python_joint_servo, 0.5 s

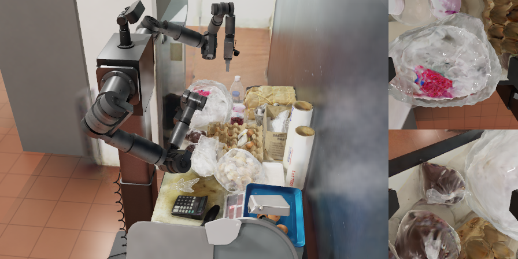R joints 139 -107 -143 -84 52 89 -81, 220 184 169, -9 60 -80, 44 74 51, 80. L joints -148 -62 126 -119 -78 134 -70, 420 401 371, 0 -2 -100, -3 -100 2, 80. Camera 449 -1623 1348, -8 82 -56, 99 10 0
right.servo_j([2.426, -1.863, -2.488, -1.462, 0.914, 1.556, -1.422])
right.gripper.move(0.080)
left.servo_j([-2.579, -1.083, 2.194, -2.070, -1.358, 2.332, -1.222])
left.gripper.move(0.080)

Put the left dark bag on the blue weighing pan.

right.servo_j([2.396, -1.881, -2.528, -1.471, 0.819, 1.555, -1.583])
